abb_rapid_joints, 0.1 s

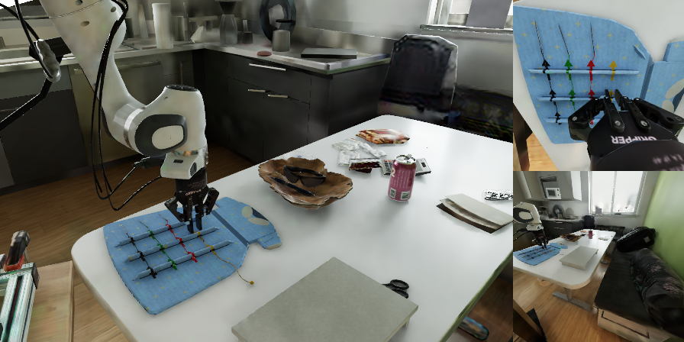R joints 52 29 -13 -130 18 160 100, 424 305 26, 0 0 -100, 98 22 0, 20. Camera 277 -510 572, 32 84 -44, 93 -36 0
MoveAbsJ [51.5,29.3,-13.2,-130.4,18.5,159.6,99.8], vmax, fine, tool0;
g_MoveTo 20.2;

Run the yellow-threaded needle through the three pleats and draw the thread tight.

MoveAbsJ [51.1,30.4,-12.8,-129.9,18.7,160.2,99.6], vmax, fine, tool0;
g_MoveTo 20.1;
